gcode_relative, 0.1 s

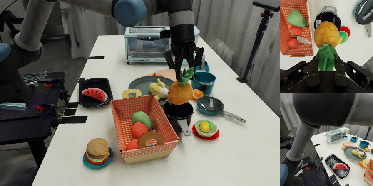R 710 -382 239, 4 -41 -91, 100 9 0, 35. Camera 450 -928 542, 16 83 -54, 98 -19 0

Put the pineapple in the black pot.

G91 G1 X0.5 Y1.3 Z-17.5 A0.0 B0.0 C0.0 S0.0
